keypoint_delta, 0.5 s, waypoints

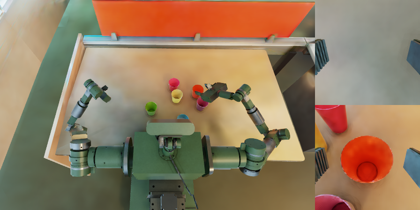R 302 1078 681, -49 64 59, 77 0 64, 86. L -354 1108 650, 2 95 30, 73 19 -66, 86. Camera 1197, 0 89 46, 100 -1 0

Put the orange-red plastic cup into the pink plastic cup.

R485533518503500504497500498 L500500500497499503503501497
